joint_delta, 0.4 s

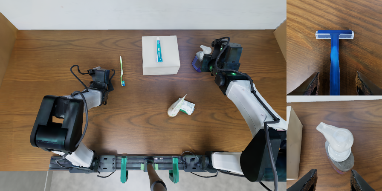R joints -1 91 60 -10 2 2, 449 -267 180, 75 -5 -66, -6 -100 1, 38. L joints -9 105 44 5 -18 -25, 392 249 18, 55 24 -80, 39 -92 -1, 42. Camera 62 31 792, 32 0 -95, 0 -100 0

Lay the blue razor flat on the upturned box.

R472473461519461470501 L510508501514508513499
